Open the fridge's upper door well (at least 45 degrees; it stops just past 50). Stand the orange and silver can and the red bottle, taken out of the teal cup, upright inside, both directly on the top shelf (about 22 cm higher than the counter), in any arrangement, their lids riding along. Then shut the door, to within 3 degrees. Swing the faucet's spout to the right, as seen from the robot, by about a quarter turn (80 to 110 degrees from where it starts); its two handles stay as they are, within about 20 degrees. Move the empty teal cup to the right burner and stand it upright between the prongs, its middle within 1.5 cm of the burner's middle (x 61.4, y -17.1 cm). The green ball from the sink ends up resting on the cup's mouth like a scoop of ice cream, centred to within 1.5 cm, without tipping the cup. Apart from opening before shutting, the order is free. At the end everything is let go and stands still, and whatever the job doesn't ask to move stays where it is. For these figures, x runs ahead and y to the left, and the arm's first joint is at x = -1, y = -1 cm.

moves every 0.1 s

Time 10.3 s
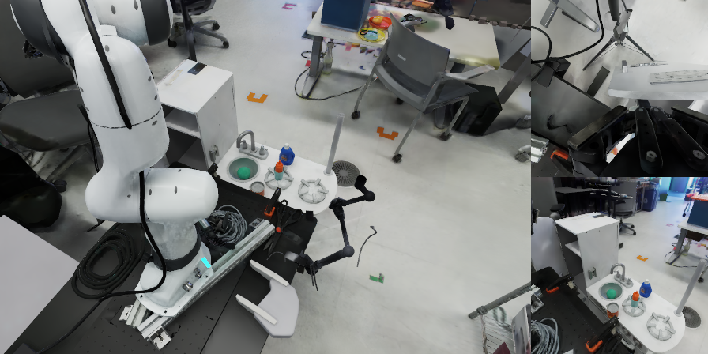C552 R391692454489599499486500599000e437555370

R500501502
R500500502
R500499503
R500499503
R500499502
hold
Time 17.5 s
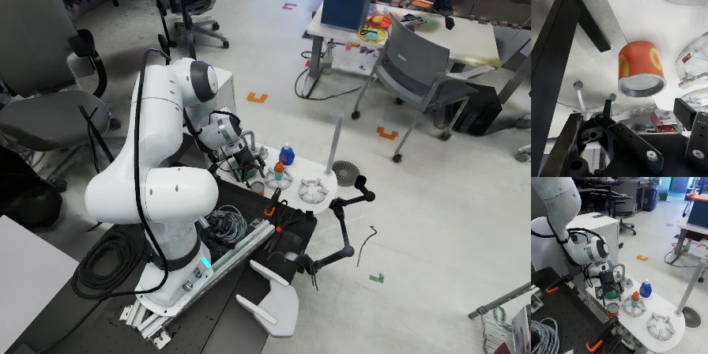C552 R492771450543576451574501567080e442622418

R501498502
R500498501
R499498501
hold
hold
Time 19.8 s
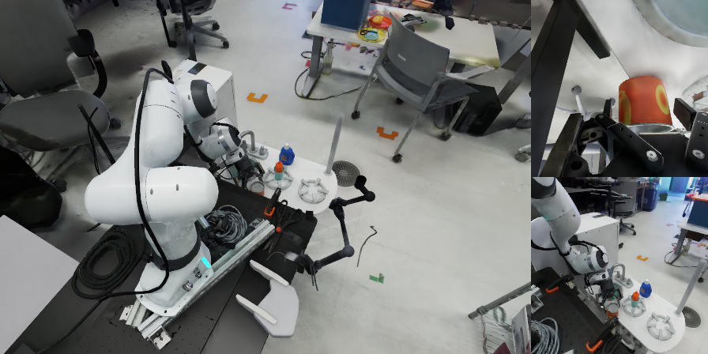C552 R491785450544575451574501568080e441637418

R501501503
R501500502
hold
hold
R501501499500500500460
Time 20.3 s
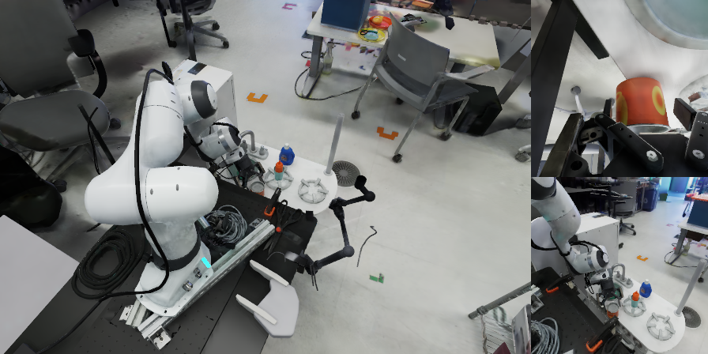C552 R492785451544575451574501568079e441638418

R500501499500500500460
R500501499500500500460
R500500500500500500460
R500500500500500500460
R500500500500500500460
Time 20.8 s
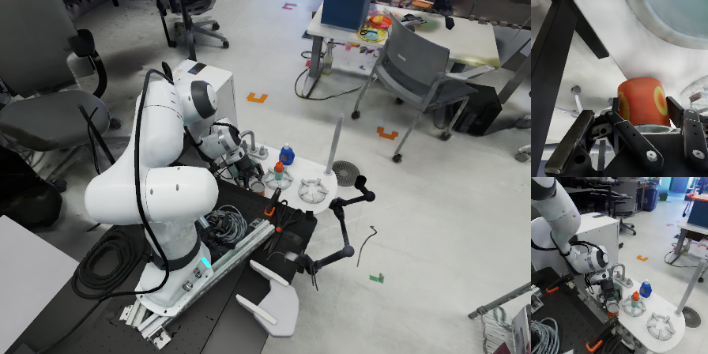C552 R492785451544575451574501568062e440637418

R500500500500500500460
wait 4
R500497500
R500493500
R501484500
R502475500e490476501
R505461499e487463501
R505449496
R504445493
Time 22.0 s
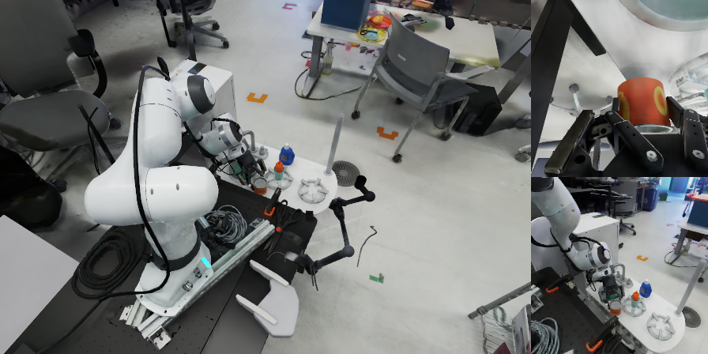C552 R495778453545575451574500568062e439633418

R503445490
R501454488
R500463486
R498475487
R496483488
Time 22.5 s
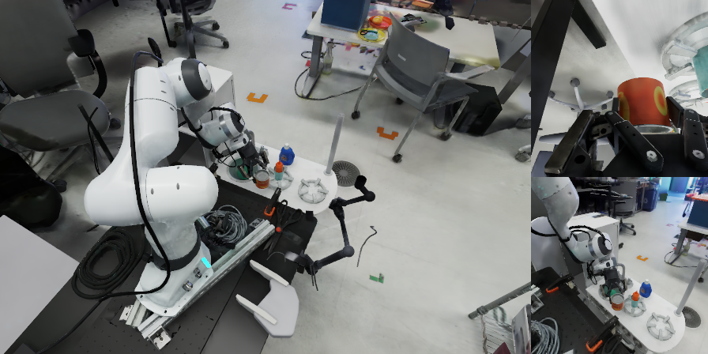C552 R497766452544575450574500567062e439622418

R496488490
R496491492
R496491493
R497491494
R497492495
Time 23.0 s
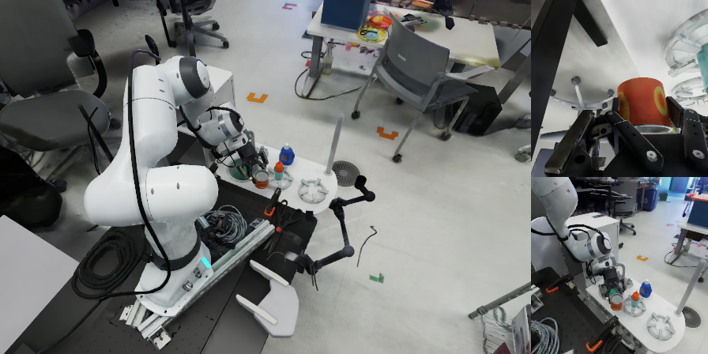C552 R496765451544574450574501567062e438621418

R498494496
R499497497
R501500498
R501502499
R502503500
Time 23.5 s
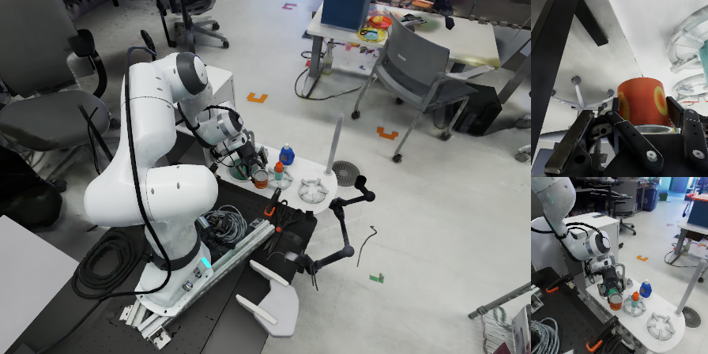C552 R496763450544575451574501568062e437618417

R501502501
R501502502
R501502502
R501502502
R501502502
R501502502
R501502502
R501502502
R501502502
R501502502
R501502501
R501502501
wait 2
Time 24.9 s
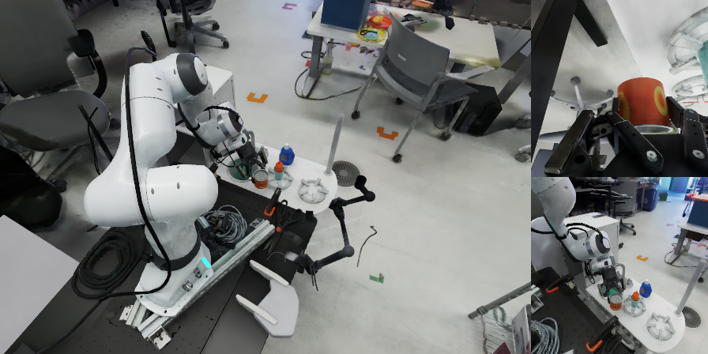C552 R496764450544575451574501568062e437618417

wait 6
R499498499e501497500
R500496498499499501490e503494499
R502493497499497501490e506490499
R504489497498494502490e510484498
R504484496498491502490e515476497
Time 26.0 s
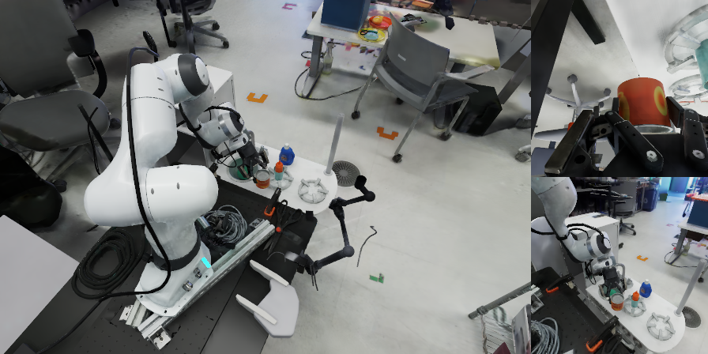C552 R498763451547574452571501570062e438618417

R503480495498489504490e520468495
R501474494498487505490e523460493
R500470495499485506490e525454490
R498467497500483506490e526449487
R496464498501480507490e527446483
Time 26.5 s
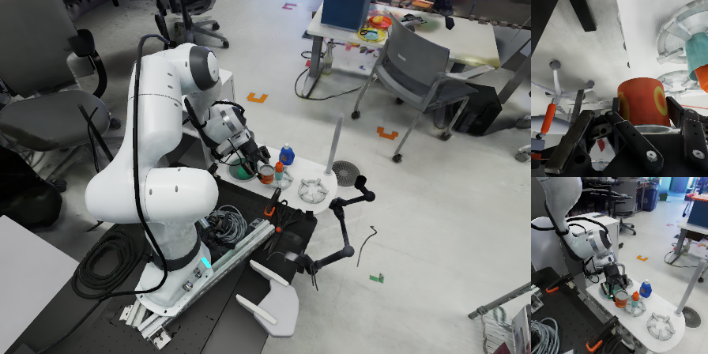C552 R502756452553573458556507582062e446609416

R493462499501478507490e527443480
R490460500502476507490e527441476
R487457502503474507490e526441472
R485455504504472506490e525440468
R483453504505471506490e523441464
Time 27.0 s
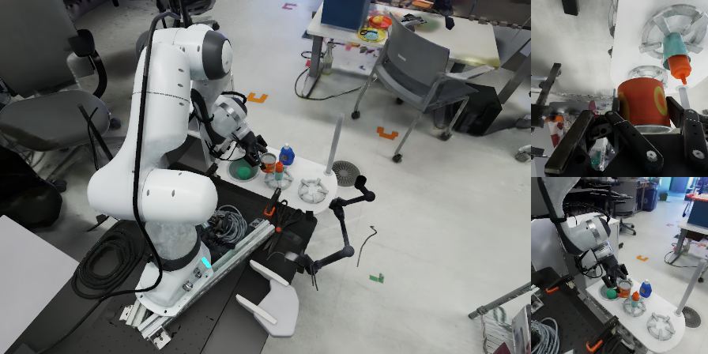C552 R503743457561576477525508596062e455593409

R480451504506471505490e520442461
R478450502506470505490e517444458
R476450501506470503490e514446457
R475450498505470502490e510449455
R473452496505470501490e507452455
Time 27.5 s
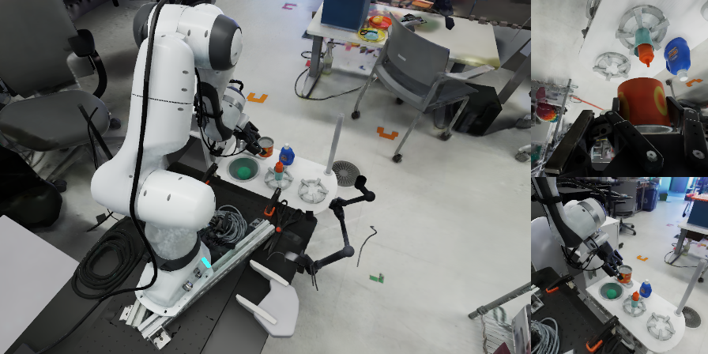C552 R500726464564577506486503599062e462578398

R473454493505471501490e503456456
R473458491504472500490e500460457
R474461488503475500490e498464459
R474466486503477500490e496468462
R475471485502480500490e494472465
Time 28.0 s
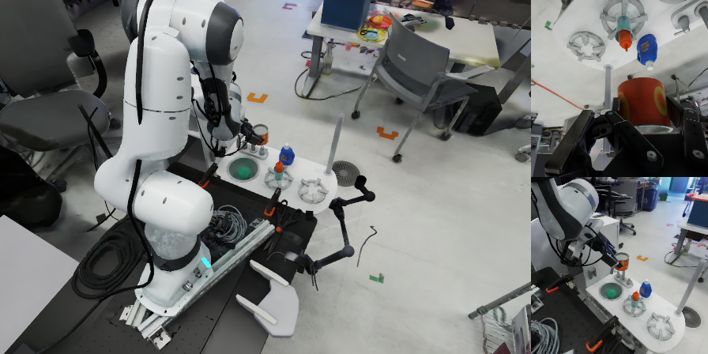C552 R495712466560574530455501589062e464567386

R477476484502483500490e493476470
R479482484501486500490e493481475
R482488485501490501490e494485480
R484493486500494502490e495489485
R486496487500497503490
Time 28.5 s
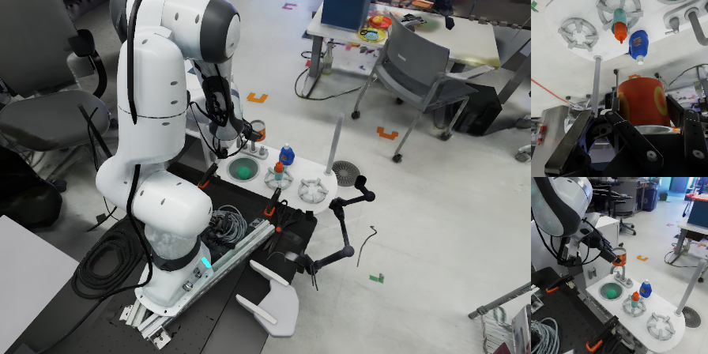C552 R493707465559572538444502583062e463563381

R486498488500498503490
R487499489500498503490
R487499489500498503490
R488499489500498503490
R490499491501498503490
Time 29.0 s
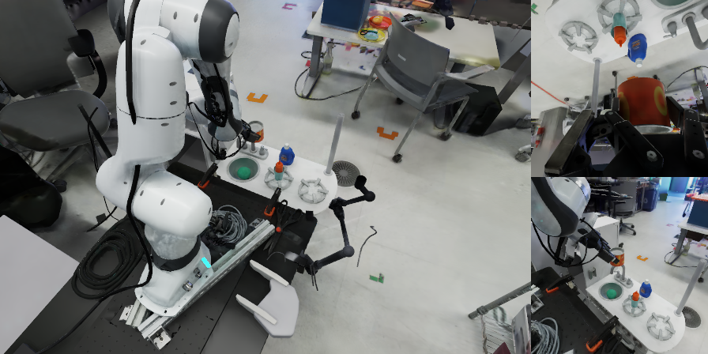C552 R490707463557573539443502582062e463562380

R493498493
R497498496
hold
hold
R500501502
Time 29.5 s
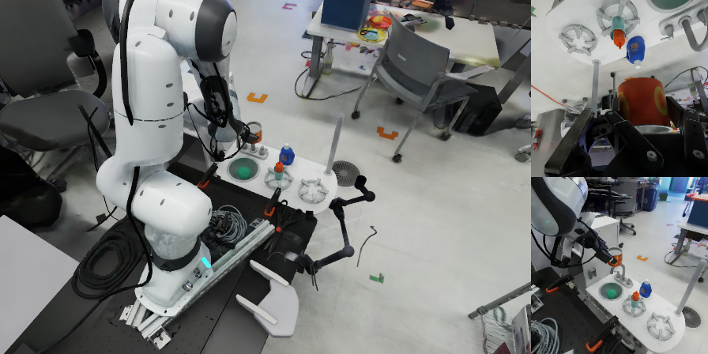C552 R489706461556573540442500581062e462561378

R500502502
R500502502
R500502502
R500502502
R500502502
R500502502
R500502502
R500502502
R500502502
R500502502
R500502502
R500501502
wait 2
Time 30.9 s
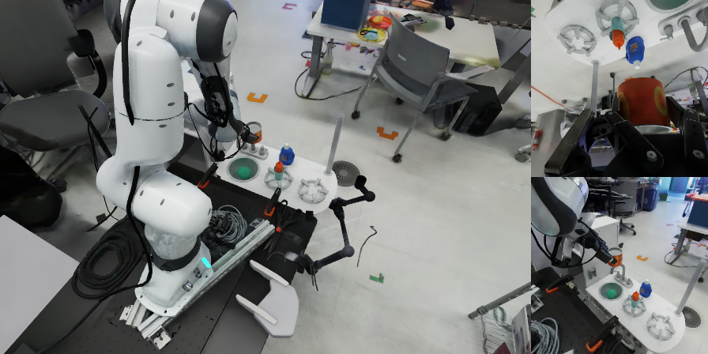C552 R489707462555573540442500581062e462561378

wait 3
R494500500500498500490
R488500500500496500490
R474501499500491499490
R462501498500487499490
R466501495500489500490
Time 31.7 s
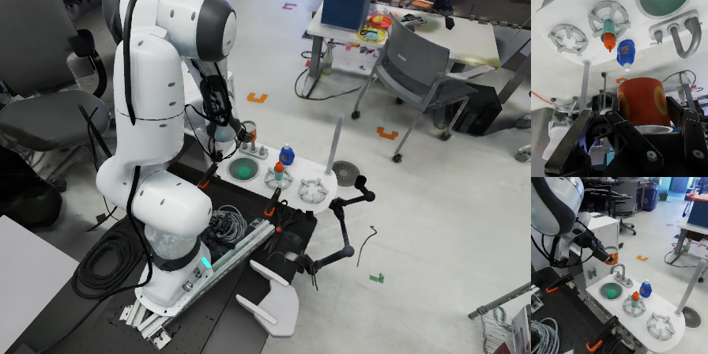C552 R482707464552573545435500576062e461561379

R462500494500488500490
R459499493501487499490
R454498493501485499490
R451497493501484499490
R450496493502483498490
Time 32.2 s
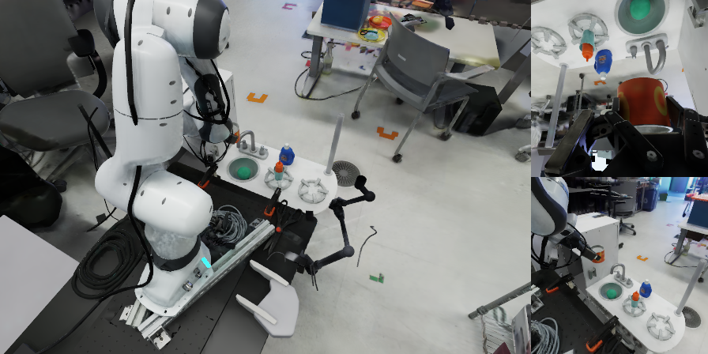C552 R466709464542573554422499562062e458561380

R451495493502483498490
R452494493502483498490e492494493
R453493493502483498490e493495493
R455494493503484497490
R458495493503484497490
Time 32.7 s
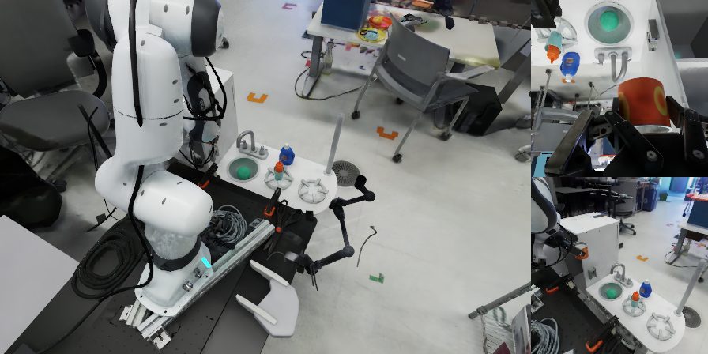C552 R445709463528573563409498542062e456561380

R458496493503484497490
R457498494503484497490
R455499496503484497490
R453500497503483497490e499504506
R454501498502484497490e501505508
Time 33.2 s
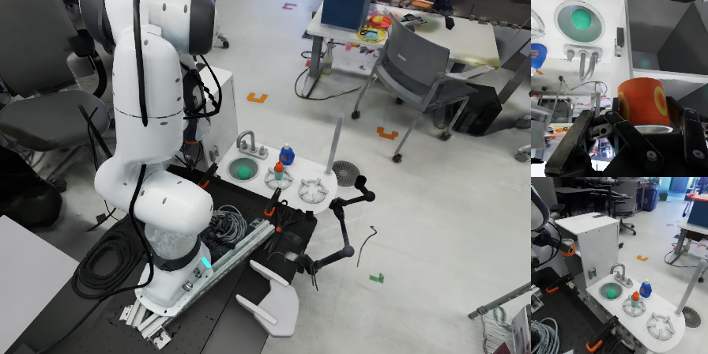C552 R427708463513571569402498521062e454561381

R457504504502484497490
R461507510502483497490
R473507512501487497490
R478511522501489497490
R479514531501489497490e517527529
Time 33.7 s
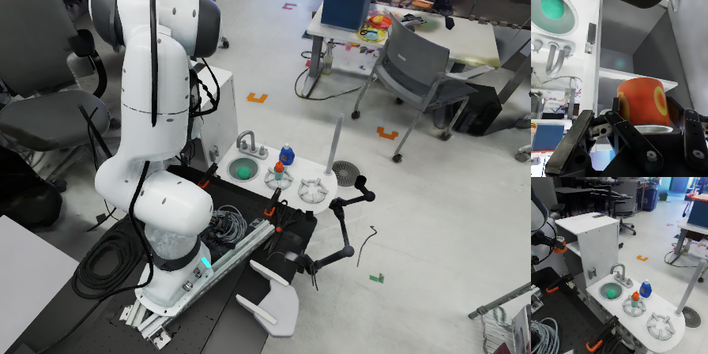C552 R414710466502569572400499504062e455565386

R484513526501491498490e516524525
R485516531500491498490
R487519535500492498490
R490516531500493498490
R489519534499492499490
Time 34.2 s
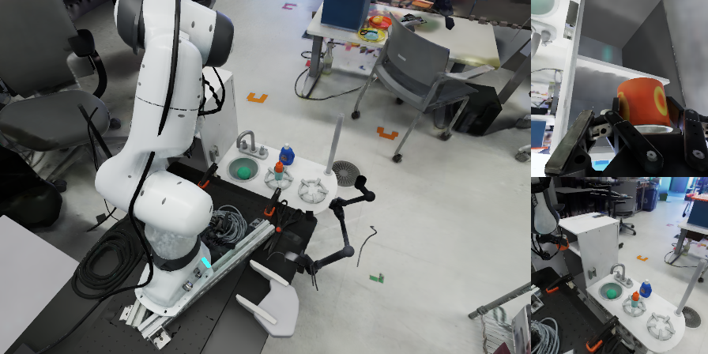C552 R408713478496568574400499495062e459573394

R488521536499491499490
R490518530498492499490
R489521533498493498490
R487523535498494498490e504535525
R487525537498496498490e499538526
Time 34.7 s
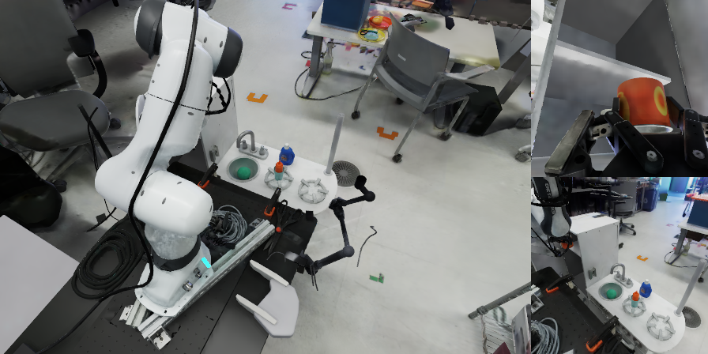C552 R405718490491567573401499489062e463583401

R489527536497498498490
R492524526497499498490
R494524522496502498490
R495521518496503498490
R496518516496504498490
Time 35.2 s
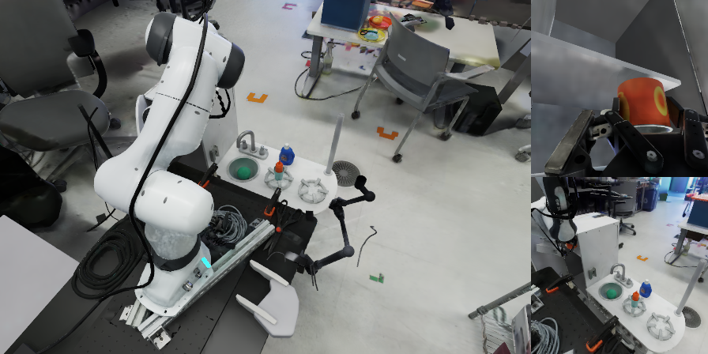C552 R404724500492568573400499491062e463592407

R496513511496502498490
R497512509497502498490
R498511508497501497490
R498511507497501497490
R498511507497501497490
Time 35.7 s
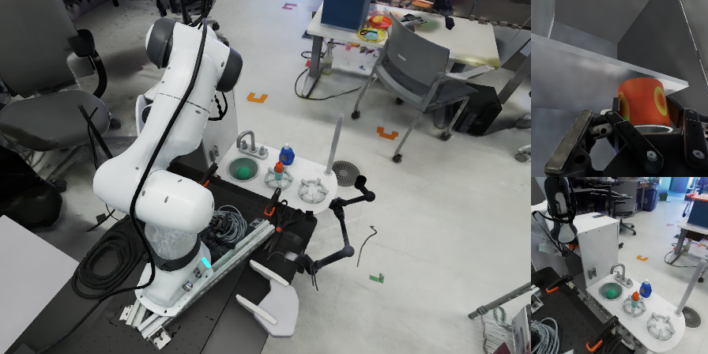C552 R404727504495569572400499494062e461596410

R497511506497501498490
R497511505497500498490
R497510504497500498490
R498509502497500498490
R498507501497499497490
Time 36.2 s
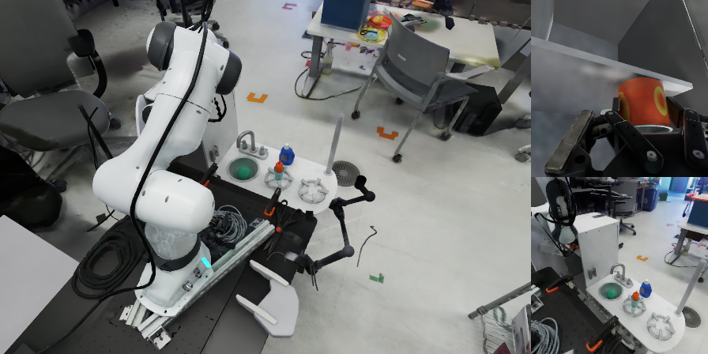C552 R403729506495569572400498495062e461599411

R498506500498499497490
R498505499498499497490
R498504498498499498490
R498504498498499498490
R498503499
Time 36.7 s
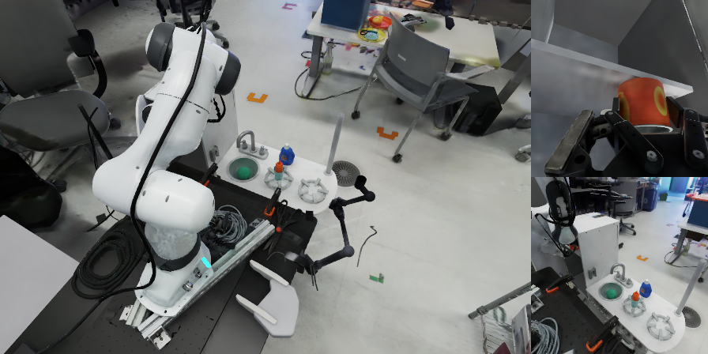C552 R403730506496570571400499494062e460599411

R499501499
hold
hold
R501500498
R502500498
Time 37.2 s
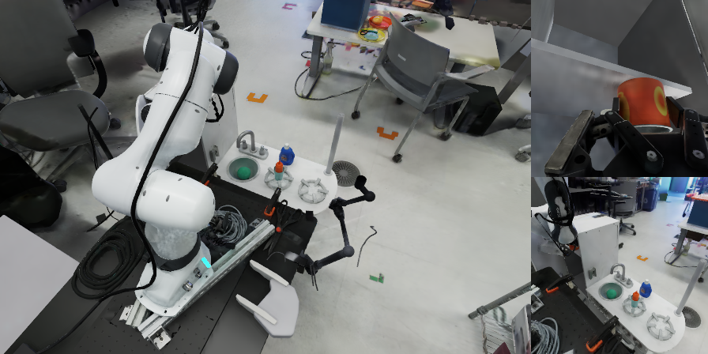C552 R403730506496571571400500494062e459599411

R501500498
R501500498
R501500498
R501500498
R501500498
R501500498
R501500498
R501500498
R501500498
R501500498
R501500498
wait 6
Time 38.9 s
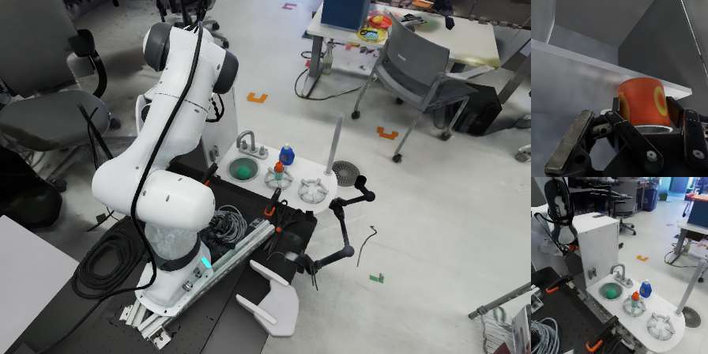C552 R403730506496571570400500494062e459599411

R500500501500501500516
R500500501500501500516
R500500501500501500516
R499499502500500500509
R499497503
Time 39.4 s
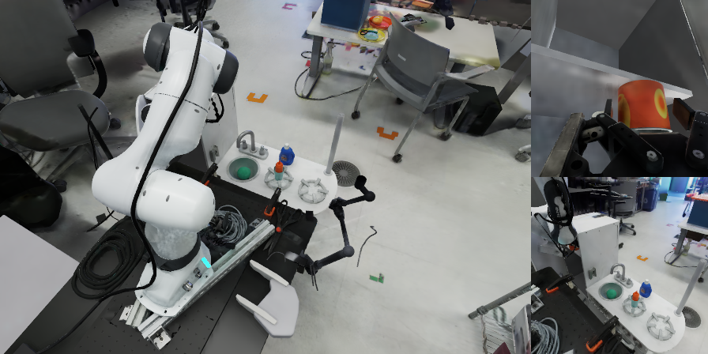C552 R403731505496571570400500494078e459599411

R499497503
R499497503
R499497503
R499498503
R499499503
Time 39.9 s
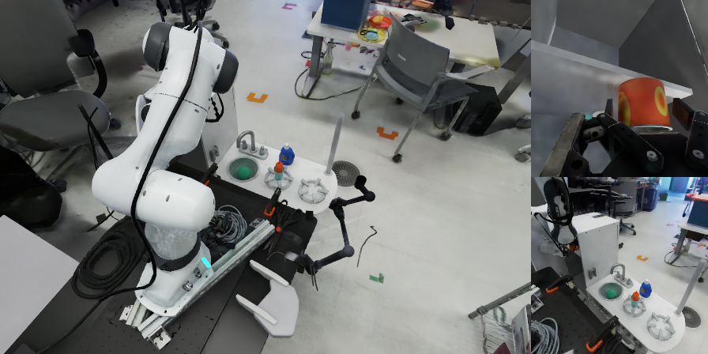C552 R403730506496571570400500494077e458599411

R499500502
R499500498501499500500
R499499493502498500500
R500498483504497500500
R501495472506495500500
R504491460505495501500
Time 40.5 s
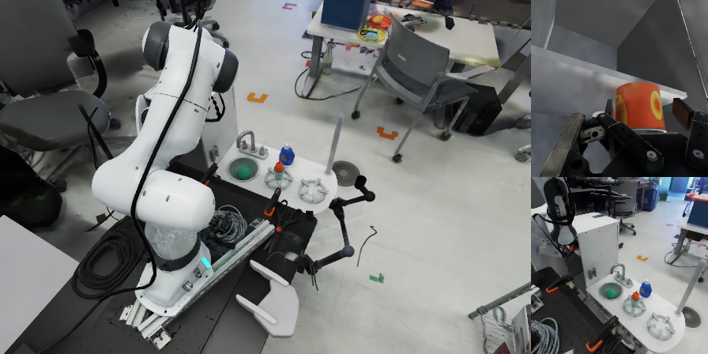C552 R402731502494570571400501491077e459597410

R508487452503496501500
R511484456502497501500
R513481455501499501500
R514479453499499501500
R514479450498500500500
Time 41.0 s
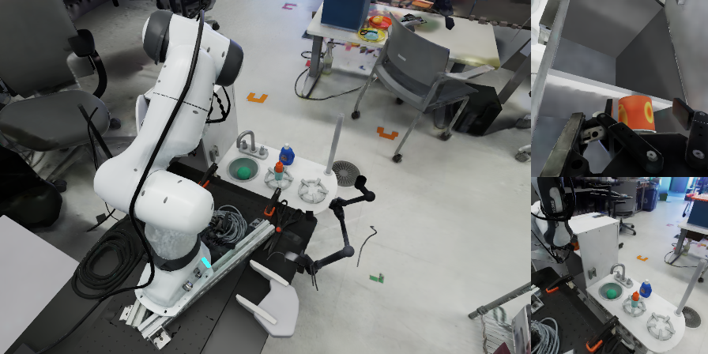C552 R405729487492572569401501488077e462589406

R511482462
R514482462498501500481e513473478
R517482461496503501481e513473476
R519484459495504501484
R529486461494507501494
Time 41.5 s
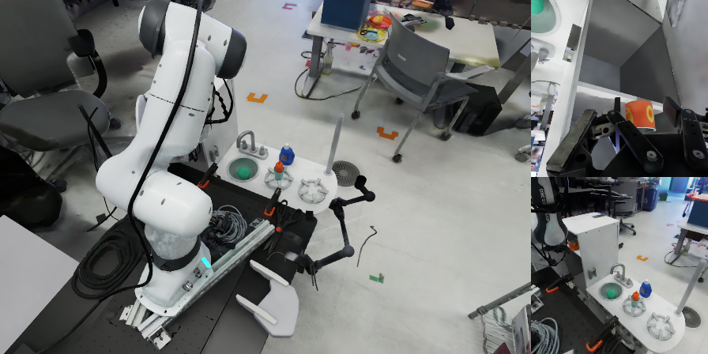C552 R411725474494575566400501491058e465581399

R536487464493509501500
R532488472495509501500
R536491481496511502500
R540495488496514503500
R543498492496515503500
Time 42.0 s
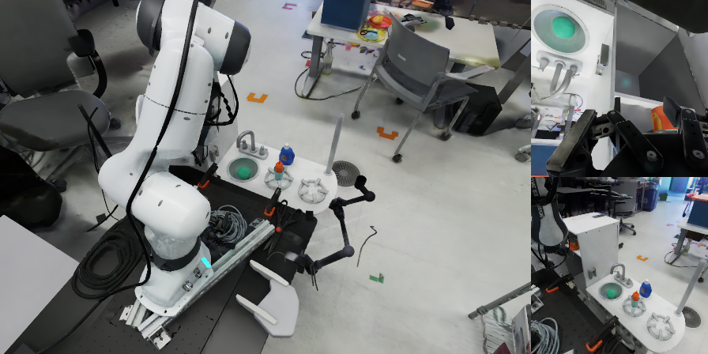C552 R424723468503579561400501504058e468575393

R547500494496517503500
R548501496497517503500
R547502496497517504500
R547502497497517504500
R547502499497518504500
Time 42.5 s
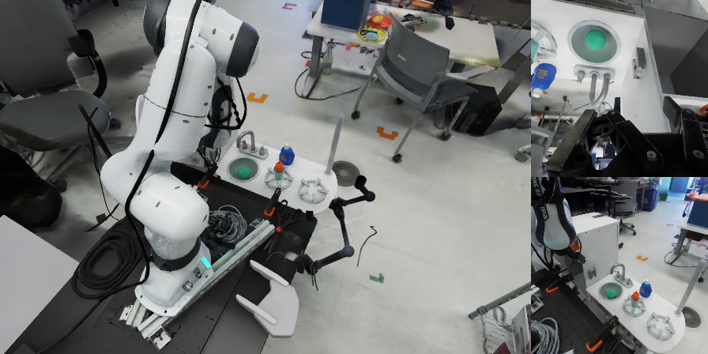C552 R443725467515581556403500526058e471574391

R546502501497518504500
R545503502497517504500
R545503502497517504500
R545504502497517504500
R546505502497517504500
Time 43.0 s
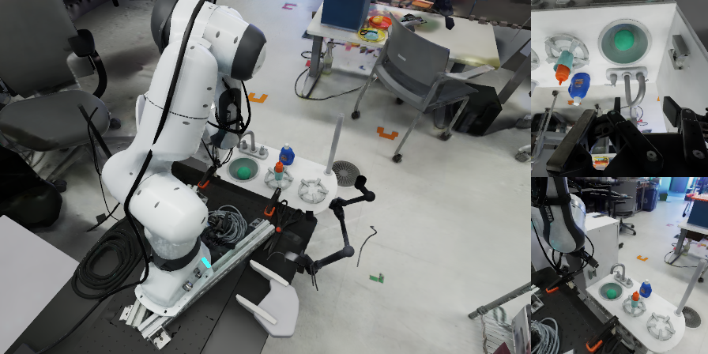C552 R462725468527583549413500549058e475574389

R546506502497516504500
R545507502496515504500
R545508502496515504500
R545510503496515504500
R544512503496515504500
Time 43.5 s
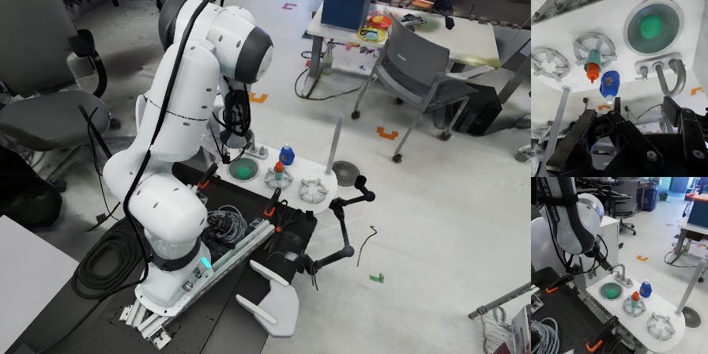C552 R481725469536585539426500568058e478575388

R544516503497515504500
R544520502497515503500
R539522502497514503500
R537529502499514500500
R537534503501515496500
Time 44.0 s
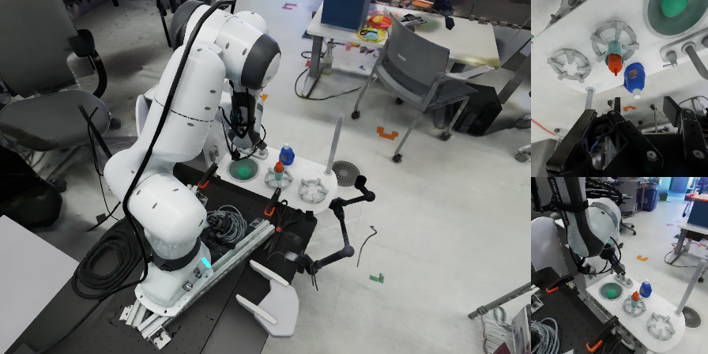C552 R498728470543585530442501581058e482579389

R527532502501512496500
R523540502503512493500
R522545503506513489500
R516539504506510489500
R514541507507509488500
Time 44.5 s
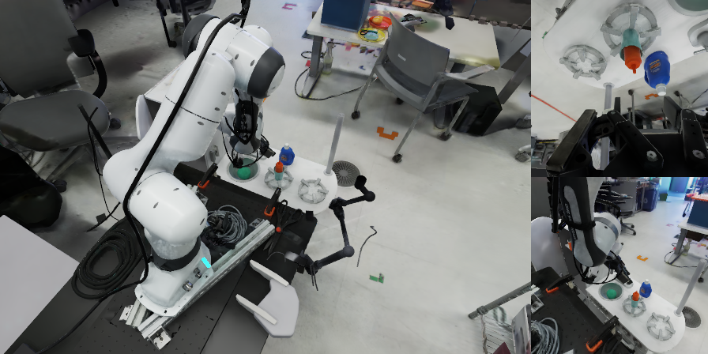C552 R507738469556579525456503590058e484588394

R514539508507508488500
R516537508507508488500
R511530507506505492500
R509528507505504493500e509535511
R509525506505503494500e511533508
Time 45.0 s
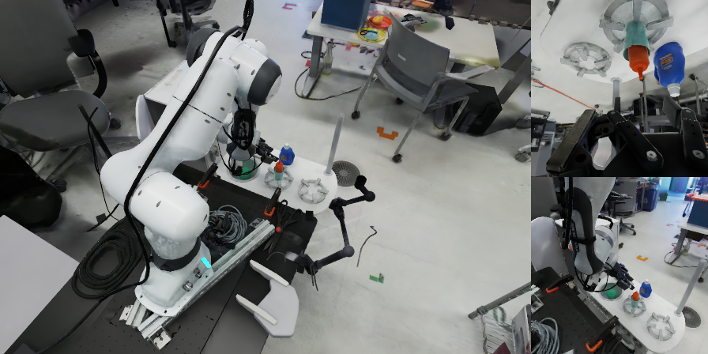C552 R512746470568570523465503594058e484597401

R509523505505503494500
R506523505504503495500
R504522505504503496500
R501518505504502497500e514527501
R501518505504501497500e515527500
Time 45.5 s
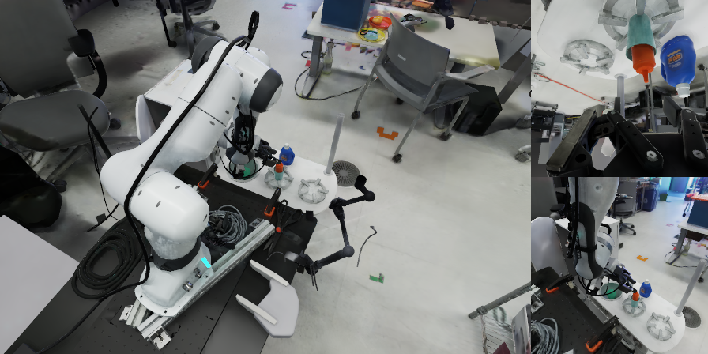C552 R515750470573565521470503595058e485604403

R501518504504502497500
R503519503503502497500
R502517503503502498500
R500514503e514520497
R498512503e514516496
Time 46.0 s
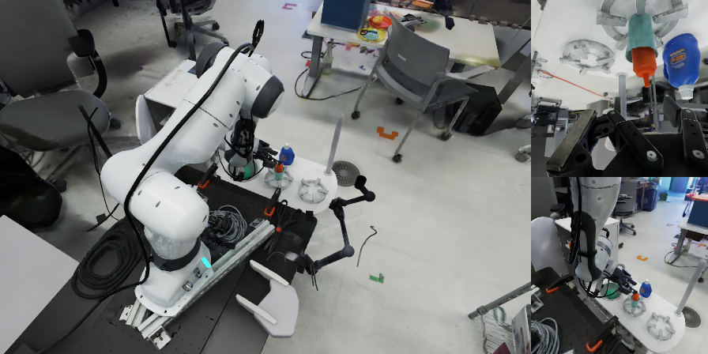C552 R516752471576562520472503596058e486608404

R498510502
R499510502
R499509502
R499509501
R499507500
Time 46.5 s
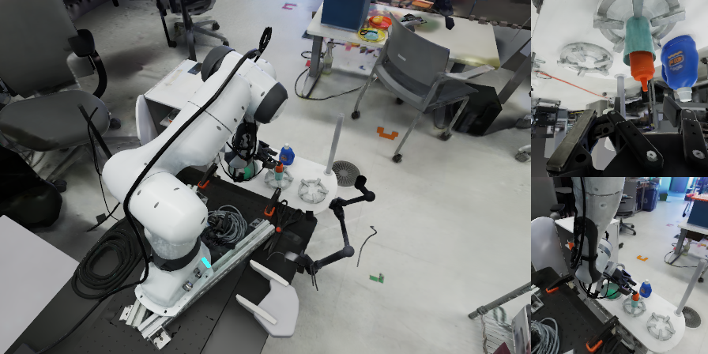C552 R516754471576562521472501596058e488610403

R499504500
hold
R499498501
R499497501
R500498500
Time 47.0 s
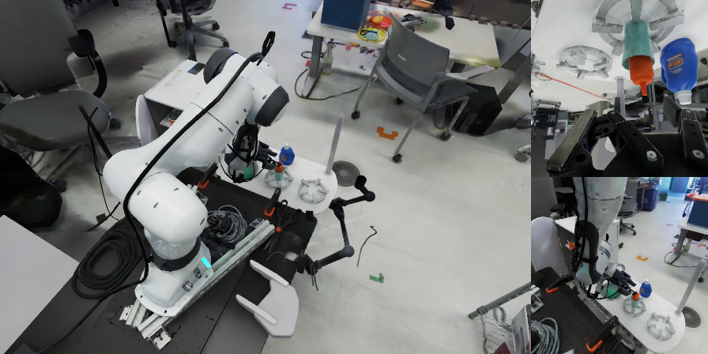C552 R516755471576562522472500596058e489612402

R500498499
R500498499
R500498499
R500498499
R500498499
R500498499
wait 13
R500503500
R501506501
R502512502
R502518503e510521498
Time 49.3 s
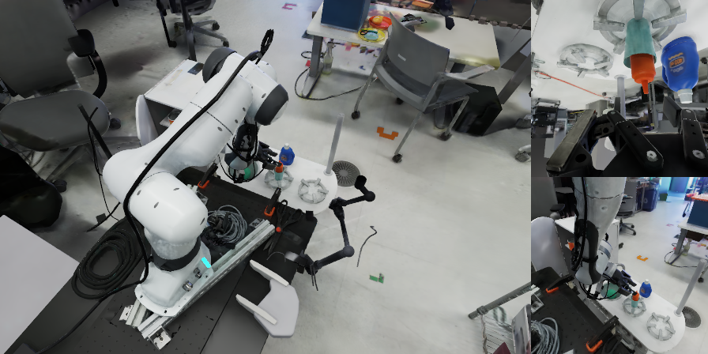C552 R516755471576561522472501596058e489612403

R503525505e513529498
R504532507
R505534509
R506533509
R506527509e518536492
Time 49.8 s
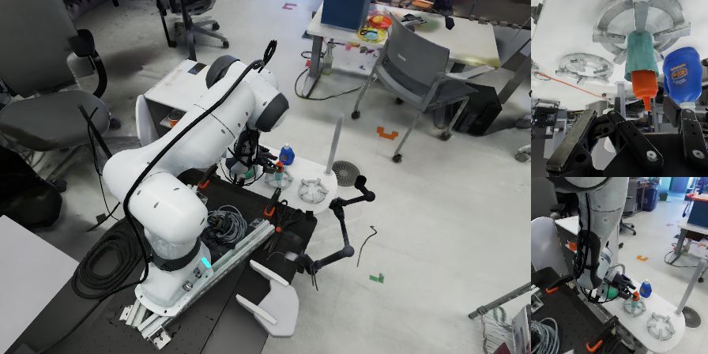C552 R516761471576561522472501596058e490617403

R505521508e519531490
R504516507
R504513506
R504510506
R503509506
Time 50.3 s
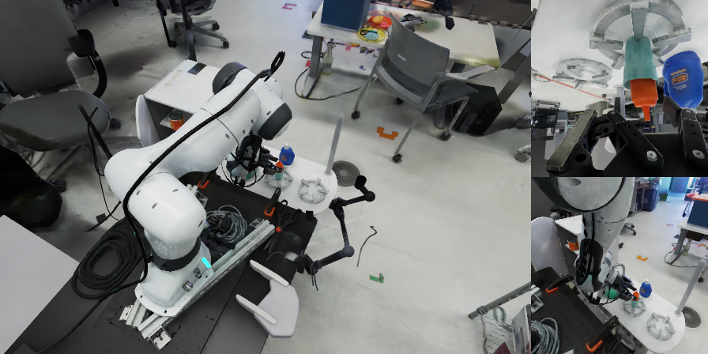C552 R517764472576561522472500596058e493622402

R503508505
R502507502
R501505501499500501460
R500502500500500500460
R499499501500499500460
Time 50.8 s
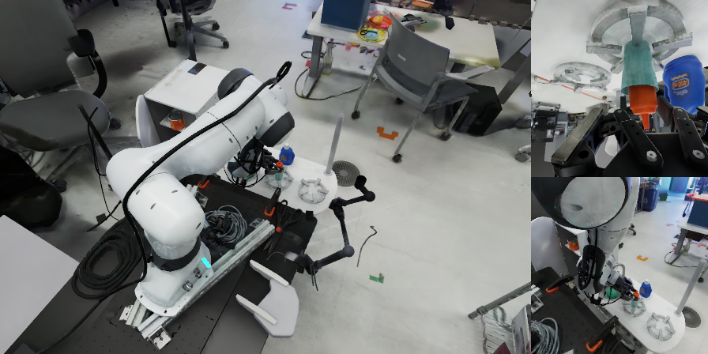C552 R518767473576562521472501596040e495625401

R499498501500499500460
R499498500500499500465
R499498500500500500465
R499498500500500500465
R499498500
R499498499
R500498499
R500498499
R500495499
R500492499
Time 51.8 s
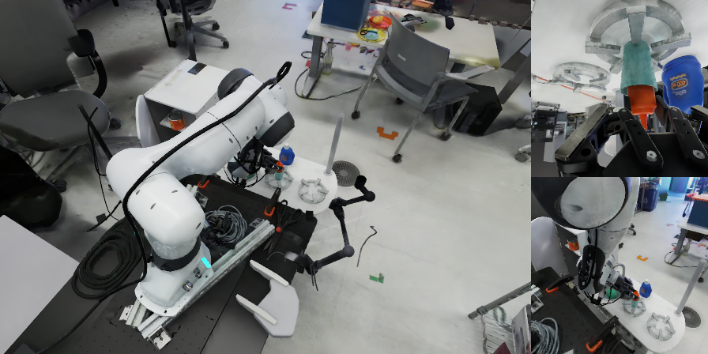C552 R518766473576562521472501596035e495625400

R500483499
R499476499
R498463497e510470488
R499452495e512462484
R500447493
